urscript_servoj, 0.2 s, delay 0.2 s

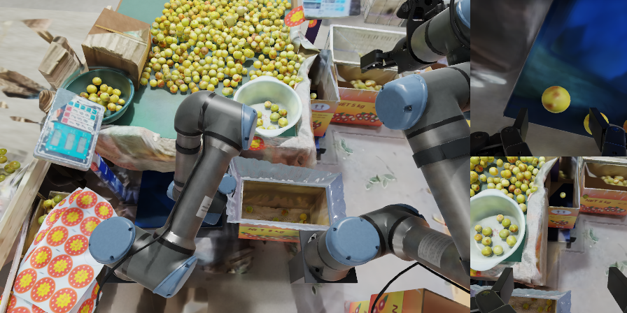R joints -72 -53 -111 -76 81 14, 374 -368 835, 52 1 -86, 0 -100 0, 88. L joints -115 -162 -129 38 111 130, 379 88 125, 41 22 -89, -45 89 1, 61. Camera -172 15 1333, 50 -2 -87, 0 -100 2
servoj([-1.2607, -0.9232, -1.9435, -1.3237, 1.4191, 0.2502]) # right
rq_move(0) # right
servoj([-2.0146, -2.8284, -2.2454, 0.6633, 1.9423, 2.2679]) # left
rq_move(77) # left

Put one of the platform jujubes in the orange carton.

servoj([-1.9944, -2.8736, -2.2062, 0.6767, 1.9367, 2.2890]) # left
rq_move(75) # left
